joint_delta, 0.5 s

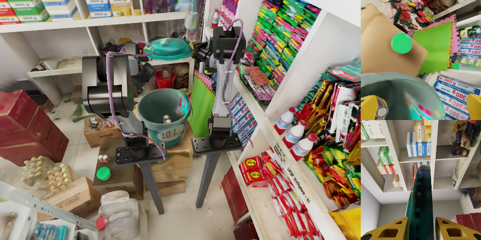R joints -10 116 58 58 -40 93, 527 -147 186, 87 49 -2, -5 4 -100, 21. L joints -4 70 41 -18 9 -50, 331 110 138, 66 -21 -72, 45 -67 60, 80. Camera -373 54 638, 64 -10 -76, -15 -99 0

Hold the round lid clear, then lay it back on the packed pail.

R500500500500500500479 L572555400914576313501
